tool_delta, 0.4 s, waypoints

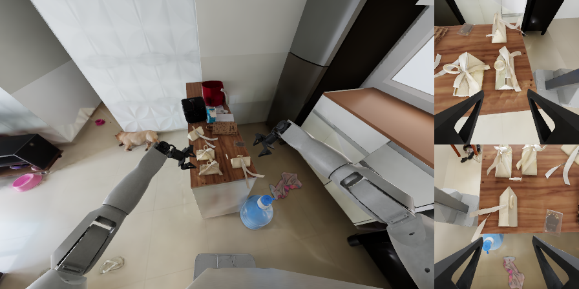R 257 649 526, -57 82 -9, -16 0 99, 89. L -143 672 451, 73 68 6, 8 0 -100, 81. Base. Camera 787, 0 75 66, 100 0 0

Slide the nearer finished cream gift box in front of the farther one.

R500500500499501500501 L511500482500500500509
